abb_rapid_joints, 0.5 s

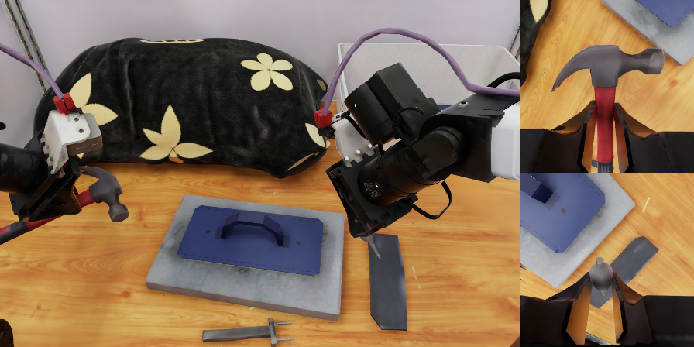R joints 38 69 47 -36 6 0, 226 -150 113, 47 25 -85, 57 -82 7, 23. L joints 8 55 42 -44 32 62, 239 273 140, 52 -46 -72, -82 -51 -26, 22. Camera -155 -23 549, 75 4 -67, 3 -100 -2
T_ROB_R: MoveAbsJ [38.0,69.1,47.3,-36.1,5.7,0.1], vmax, fine, tool0;
T_ROB_R: g_MoveTo 23.4;
T_ROB_L: MoveAbsJ [7.6,55.1,41.9,-44.2,31.5,62.1], vmax, fine, tool0;
T_ROB_L: g_MoveTo 22.5;

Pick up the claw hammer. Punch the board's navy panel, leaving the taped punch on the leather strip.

T_ROB_R: MoveAbsJ [23.6,75.5,52.8,-54.1,-1.4,-18.4], vmax, fine, tool0;
T_ROB_R: g_MoveTo 0.0;
T_ROB_L: MoveAbsJ [9.6,65.3,36.8,-40.0,30.5,56.3], vmax, fine, tool0;
T_ROB_L: g_MoveTo 0.0;
